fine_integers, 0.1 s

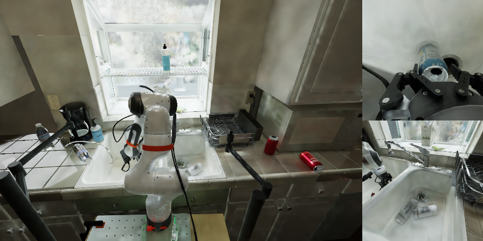R 462 182 -164, 5 -15 -99, 88 47 -3, 80. Camera -478 -87 735, 88 -2 -48, -3 -100 0
46230,18201,-16433,15505,25912,-1527,7993

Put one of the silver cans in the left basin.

46129,18349,-15320,15501,25979,-1619,8015
